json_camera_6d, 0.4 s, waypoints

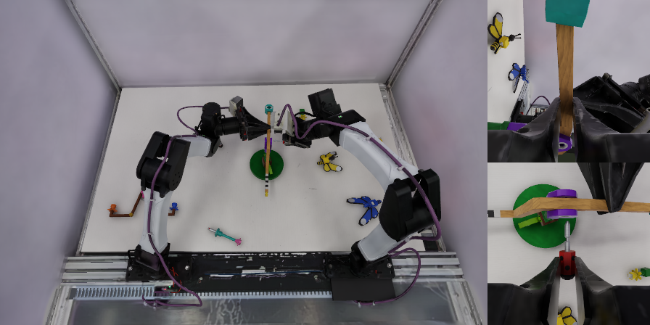R 137 -70 935, -67 12 74, 7 -97 22, 16. L 75 -115 978, 98 -17 11, -2 -61 -79, 12. Camera 968, -3 -48 -88
{"right": {"position": [0.137, -0.070, 0.935], "rotation": [-0.742, -0.196, -0.641, 0.068, -0.973, 0.219], "gripper": 0.016}, "left": {"position": [0.075, -0.115, 0.978], "rotation": [-0.200, -0.771, 0.605, -0.021, -0.614, -0.789], "gripper": 0.012}}

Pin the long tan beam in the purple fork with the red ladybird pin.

{"right": {"position": [0.133, -0.068, 0.935], "rotation": [-0.741, -0.199, -0.642, 0.065, -0.972, 0.225], "gripper": 0.000}, "left": {"position": [0.075, -0.115, 0.978], "rotation": [-0.200, -0.771, 0.605, -0.020, -0.614, -0.789], "gripper": 0.000}}
